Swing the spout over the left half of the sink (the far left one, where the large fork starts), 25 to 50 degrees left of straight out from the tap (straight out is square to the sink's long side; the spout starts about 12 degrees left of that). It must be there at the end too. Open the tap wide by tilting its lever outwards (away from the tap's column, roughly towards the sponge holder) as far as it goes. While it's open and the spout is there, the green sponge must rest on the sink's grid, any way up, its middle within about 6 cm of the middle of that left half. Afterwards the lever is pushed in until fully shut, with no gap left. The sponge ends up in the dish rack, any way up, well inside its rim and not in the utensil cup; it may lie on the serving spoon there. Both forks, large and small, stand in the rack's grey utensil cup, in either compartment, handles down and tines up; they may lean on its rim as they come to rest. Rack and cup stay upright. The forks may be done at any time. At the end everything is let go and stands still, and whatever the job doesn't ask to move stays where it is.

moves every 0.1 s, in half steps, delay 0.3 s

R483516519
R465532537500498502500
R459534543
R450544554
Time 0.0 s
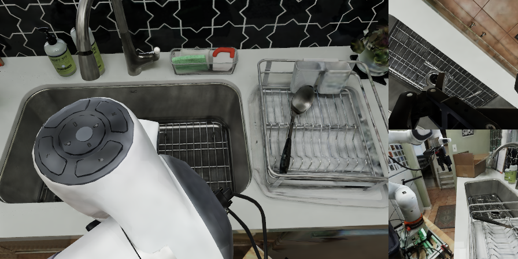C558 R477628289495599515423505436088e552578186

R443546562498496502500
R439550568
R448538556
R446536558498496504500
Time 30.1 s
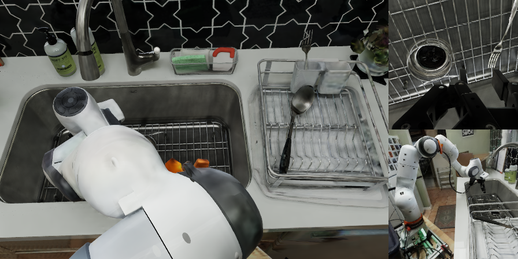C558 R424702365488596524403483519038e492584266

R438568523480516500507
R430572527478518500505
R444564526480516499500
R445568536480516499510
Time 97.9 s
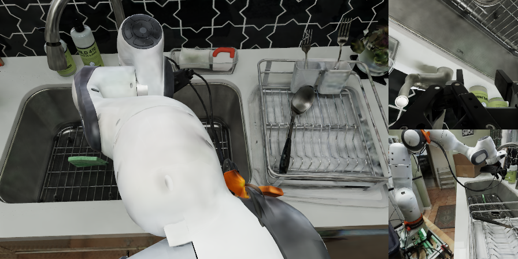C558 R456662390478588541422510438046e503573255

R488546501495480482500
R484548503495480482500
R482552503495478482500
R474560498494476479500
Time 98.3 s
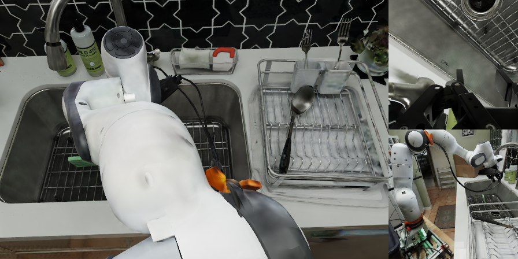C558 R449672384482592535431514429046e499575257

R485546509495480484500
R481548509493480483500
R477550510493478481500
R469556506492476477500
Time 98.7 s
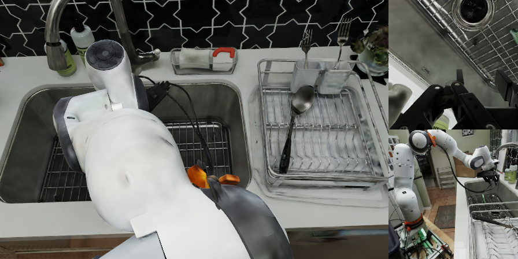C558 R444680379486594531438516423046e496577258

R479542514495480484500
R475546514495480484500
R473552514493478481500
R467558510492476477500
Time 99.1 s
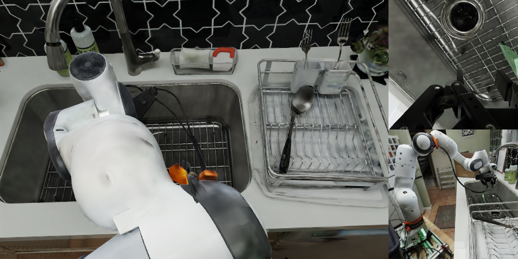C558 R437688375491596526448518416046e492580260

R477544516495480484500
R471548516495480484500
R469552514493478481500
R481538519495482484500
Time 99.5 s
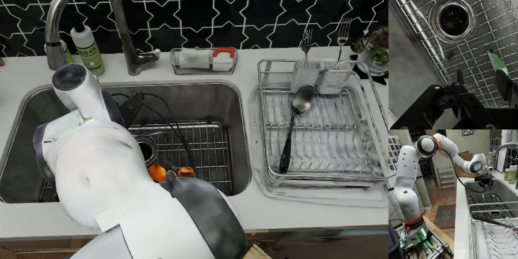C558 R431696370496597522458518411046e487584262

R468542520493480483505
R459544517493478481505e465558541
R452546518491476481500
R444546522491476481512
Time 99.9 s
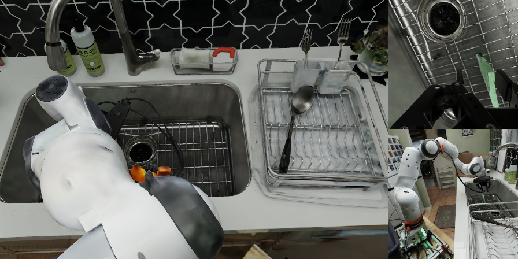C558 R425703366502598519467518407047e482588264

R444542530491478481512
R449536538493480483510
R455530541495482486500
R465524541495486488500
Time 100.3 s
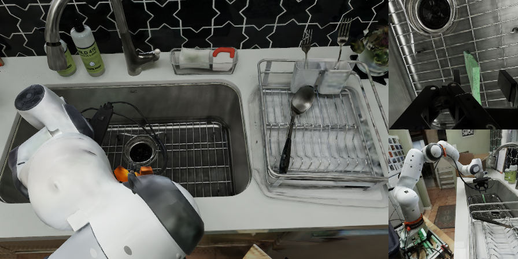C558 R416709362508598515480517403061e476594266

R475518542497488490507
R481514541497490492507
R485512539497490492506
R487510537496490494500
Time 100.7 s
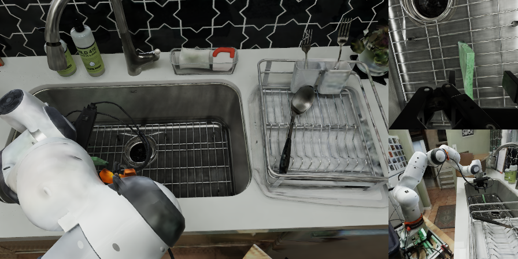C558 R409712362513598514488515402064e471601268

R489510537496492494500
R489510535496492494500
R491510533496492494500
R495508534498494496500
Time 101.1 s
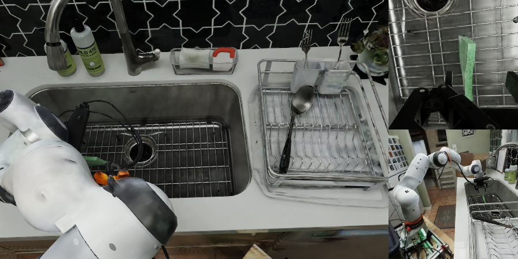C558 R405714362516598513492515401070e469606270

R501508534498494496500
R508506533
R510504533
R510502531
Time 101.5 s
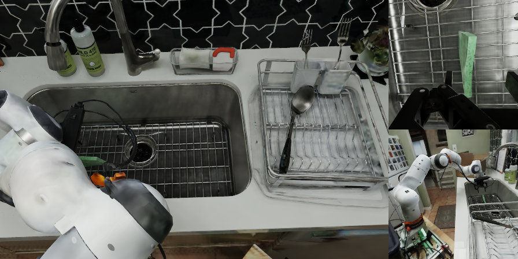C558 R403714363517598513494514401070e467609270

R512502531
R508500531
R502496526
R497494516
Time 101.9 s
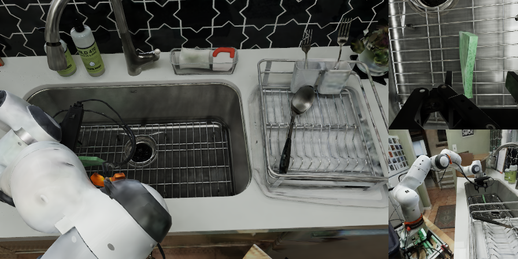C558 R404715363519597512495513401070e467611271

R492492505
R492494497
R494496494
R498500496
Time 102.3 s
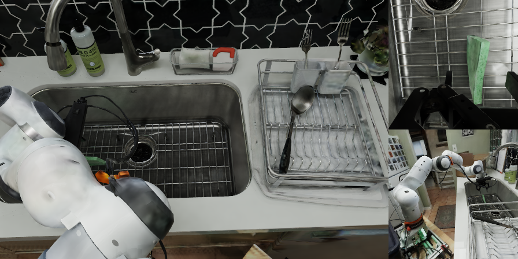C558 R405715367519597513496514401070e467613273

R502500496
R502500496
R502500496
R502500496
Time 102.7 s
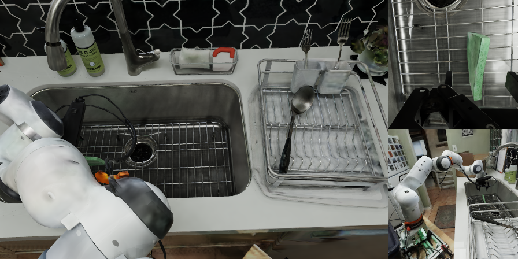C558 R404715367518598513496514401070e467613273

R502500496
R502500496
R502500496
R502500496
R502500496
R513524491500506502482
R521540488500508502482
R519542489500508502484
R514544495502508504486
R510538503504506504493
R506536506506506506494
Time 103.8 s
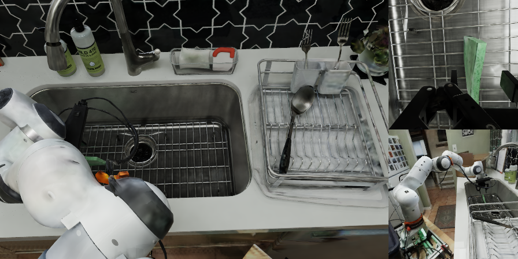C558 R407719365520597511495512401051e467613273

R503534508506504506500
R501526510506504504500
R499524512504504504500
R497522514504504504500
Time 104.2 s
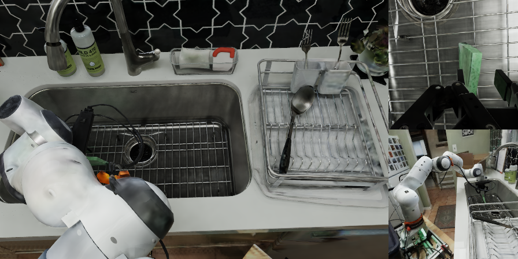C558 R409724364520597510493512401044e467613273

R497524516506504504500
R495526516506502506500
R495526516506502506500
R495520516506502504500
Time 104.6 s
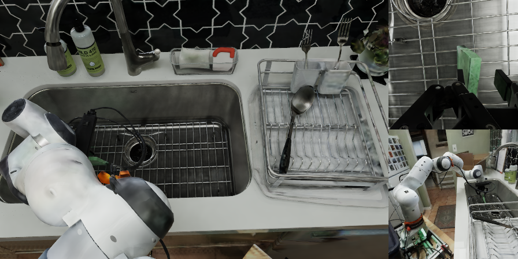C558 R410727363521597510493511401044e467614273

R493512516504502504500
R493508516506502504500
R491504515506502504500
R491504515506502504500
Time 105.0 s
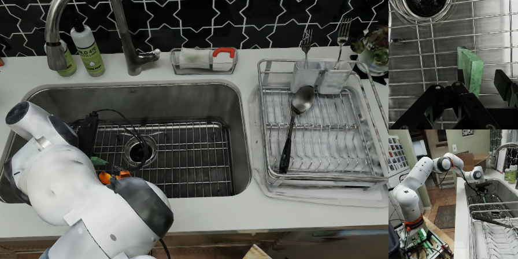C558 R410729363520597510493511401044e467615274

R491504515506502504500
R493506514504502504460
R495506510502502502460
R498504506502502502460
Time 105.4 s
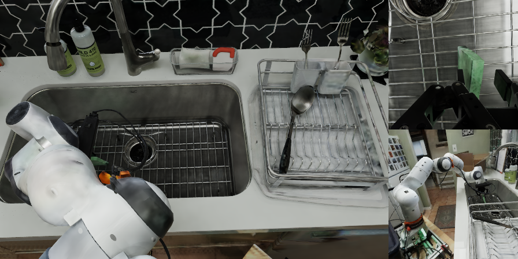C558 R410729364519598511492513401043e467615274

R496502504500502502467
R496500502500500502476
R498498500500500500485
R498498500500500500493
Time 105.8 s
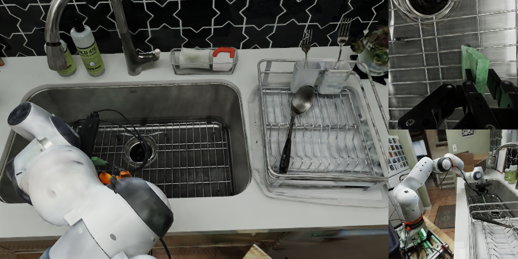C558 R410730365518598512491514401015e467616274

R498500498500500500494
R498500498500500500494
hold
hold
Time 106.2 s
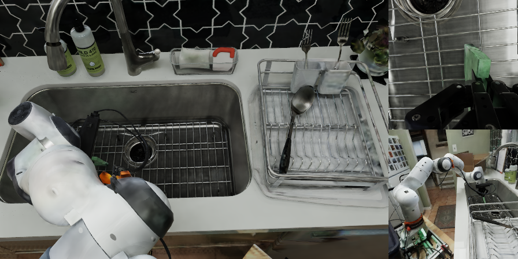C558 R409730365518598512491514401007e467615274

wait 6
R506468500
R510436501
R524398498
R539370493
R572360479496500496494
R601362465494498496494
R626372455492496495494
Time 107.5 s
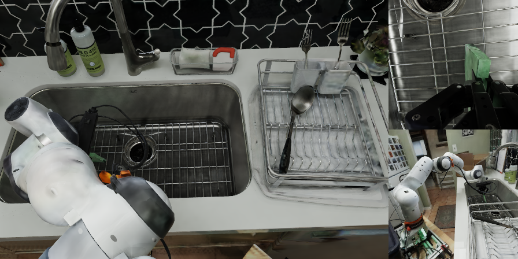C558 R409719369516598514489516402007e470609272

R606410454492494495494
R614416448492494495494
R620414447492494493494
R632404448494494494494
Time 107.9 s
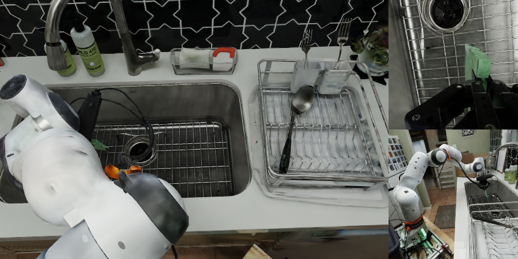C558 R419703369516598514488516402007e475598268

R608422454494494494494
R612416450494492496494
R618410449494492496494
R630400448496492494494
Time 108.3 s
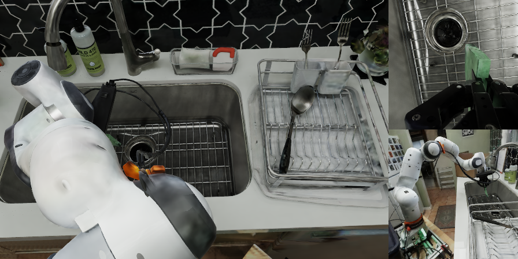C558 R433692366516598513487515402007e483587263

R640390448496492494494
R608418452496492496494
R606418450496492496494
R612418450496492496494
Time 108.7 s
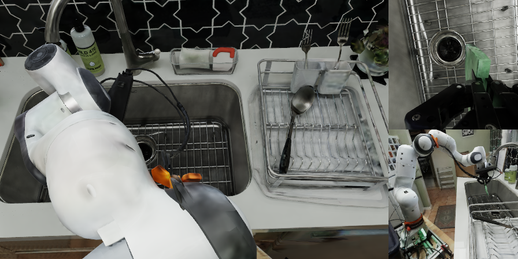C558 R447679364517598513487515402007e492578257

R624408449496492494494
R636396450496492494494
R638390448496492496494
R638390448496492496494
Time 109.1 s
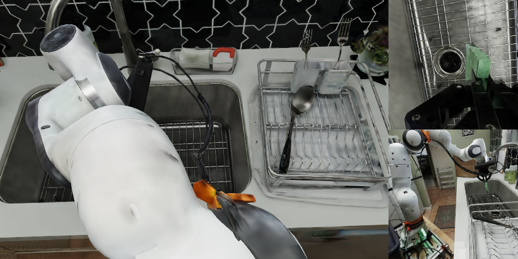C558 R460667361517598512487515402007e502571249

R636392448498492496494
R632396450498492496494
R628398451498492496494
R626400453496492496494
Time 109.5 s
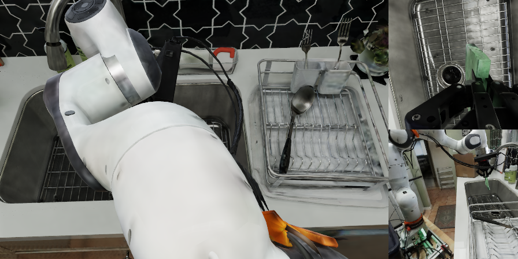C558 R481648358517598512487514402007e514566240

R615412459496492494494
R603424466496494494494
R600442471498494494494
R602458478496494494494
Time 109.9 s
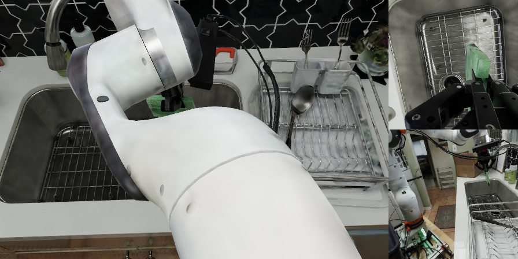C558 R496634355516598512488514402007e521564233

R608468480496494494494
R584478480497494492494
R584486480497494492494
R588494479497494492494
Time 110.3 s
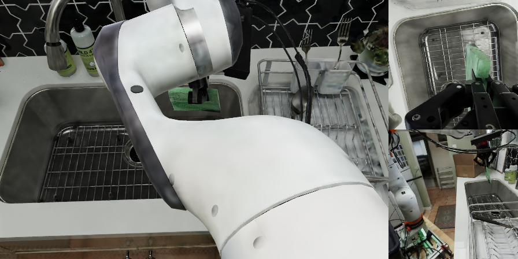C558 R509627353515598512487514402007e526564228

R602500478496494494494
R586502476496494494494
R588506475496492496494
R588510477498492496494
